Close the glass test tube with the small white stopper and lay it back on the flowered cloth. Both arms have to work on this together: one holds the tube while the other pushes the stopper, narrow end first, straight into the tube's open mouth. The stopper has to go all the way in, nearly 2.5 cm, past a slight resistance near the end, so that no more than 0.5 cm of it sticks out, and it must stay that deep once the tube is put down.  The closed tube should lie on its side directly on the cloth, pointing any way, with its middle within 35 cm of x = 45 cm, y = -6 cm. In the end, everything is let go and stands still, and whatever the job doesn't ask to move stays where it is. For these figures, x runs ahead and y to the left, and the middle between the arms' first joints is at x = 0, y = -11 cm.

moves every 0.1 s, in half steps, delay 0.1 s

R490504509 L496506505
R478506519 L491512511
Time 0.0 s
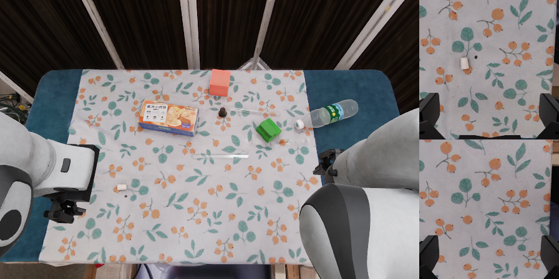C568 R562638273500600499493499400085e556552156 L435639278500600499496499400085e431552160

R449520545 L481534522501498498500
R424534569501500498500 L470556533
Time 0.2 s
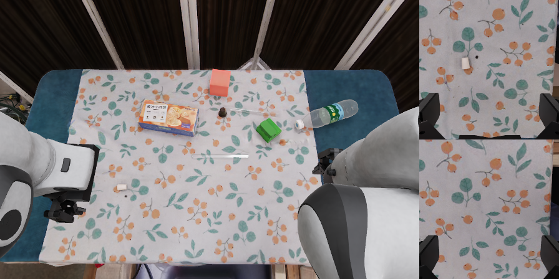C568 R561638274501600500494500400085e555552157 L435639278500600500496500400085e431552161

R397556594497498497500 L461586539498498495500
R380574609496498494500 L455606541497498492500
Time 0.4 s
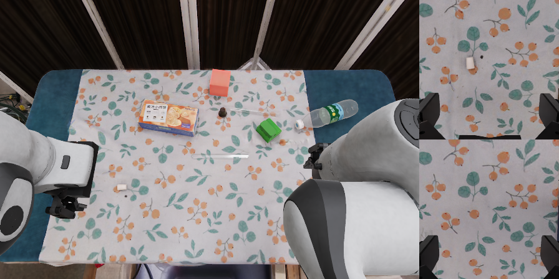C568 R556639279502600501495501400085e555550161 L434642281501600501497501400085e431550163

R374592617494500493500 L454620539496500489500
R374604621495500491500 L458624536495500487500
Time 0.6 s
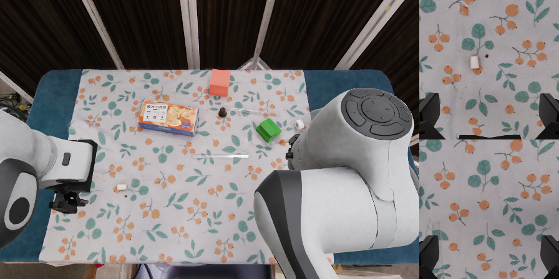C568 R547644286504600502496502400085e555547170 L431649284503600502498502400085e431548169

R379614619495500487500 L466626533496500485500
R386622618495500482500 L471628531497500483500
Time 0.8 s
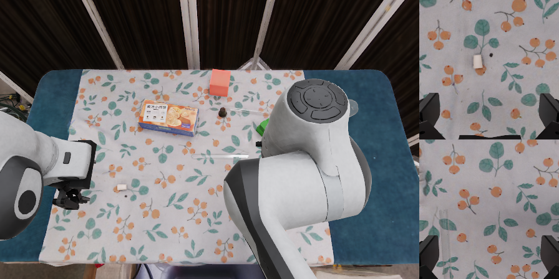C568 R538651293506600501497502400085e553545183 L428657287506600501499501400085e430546177

R393632612496500479500 L474628528497500481500
R397640610497500477500 L479630523496500479500
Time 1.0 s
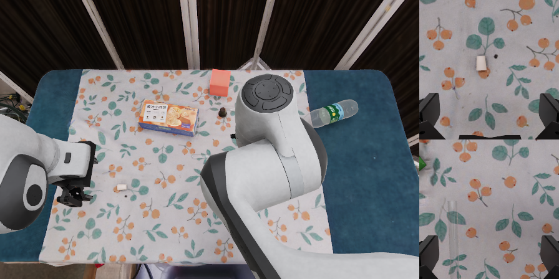C568 R530659301512599501498501400085e552544197 L426665289511599501500501400085e429545185

R410644600496502474500 L485626520498500479500
R419646589496502474500 L486622518497502481500
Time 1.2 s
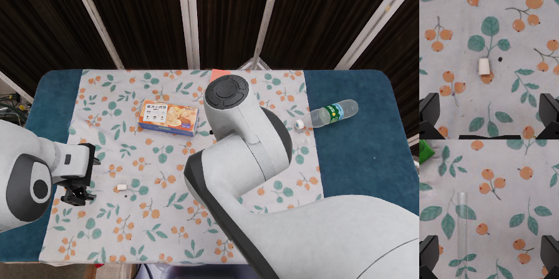C568 R523668307519598501499501400085e550547211 L425674290517599501501501400085e428544194

R439634574498502475500 L489606515498502486500
R457620558498502475500 L489590515497504488500
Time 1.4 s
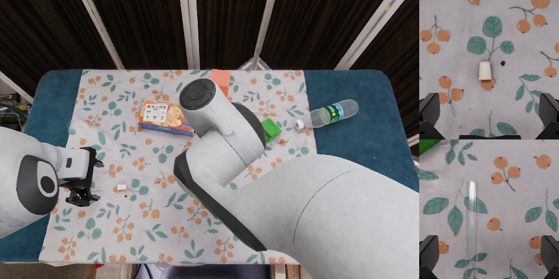C568 R517678312525597501500501400085e548551224 L424682291522598501502501400085e428544203

R479588539498504479500 L492566514500504491500
R492560529499504482500 L492548514501504494500
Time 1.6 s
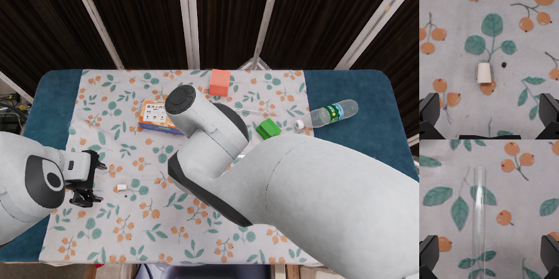C568 R513687315529596500500500400085e545556233 L424688291525597501502500400085e428545210

R502530521499504487500 L493532510
R506512516500504489500 L496520509
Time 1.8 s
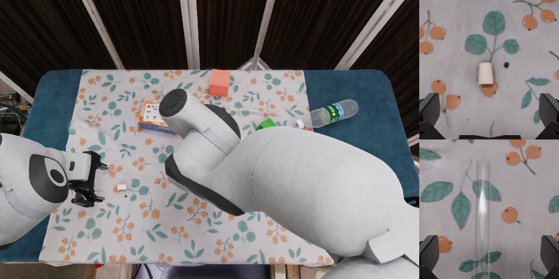C568 R512692317532595499500499400085e543560238 L424691291527596501501500400085e428546214

R506502511501502492500 L497512507
R508500508502502495500 L498510505
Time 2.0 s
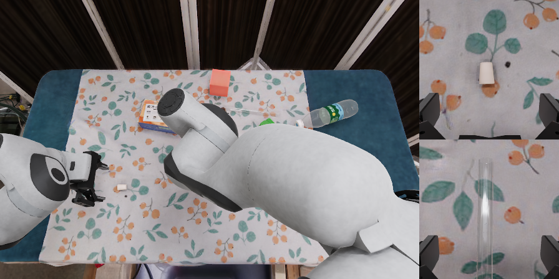C568 R512693317533594499500499400085e543561239 L423692292527596501501500400085e428546215

R507502505502502495500 L496510505
R507504503501502494500 L497510503
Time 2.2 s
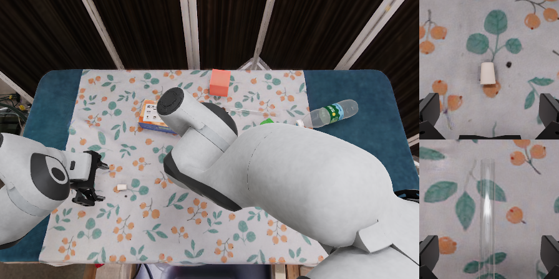C568 R512692318534594499500499400085e543561239 L424692292527596501501501400085e428546215

R505504502 L497510503
R502504501 L497508501
